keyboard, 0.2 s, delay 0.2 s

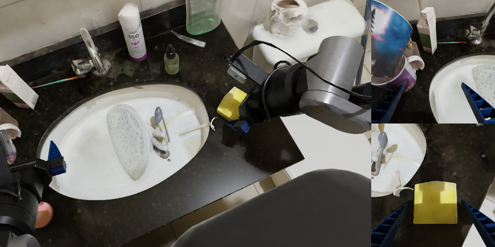R 133 710 323, -35 90 26, 59 0 80, 101. L -320 644 190, -26 58 77, 95 3 30, 101. Camera 739, 0 93 37, 100 0 0

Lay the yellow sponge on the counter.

R> d1 r1 w1
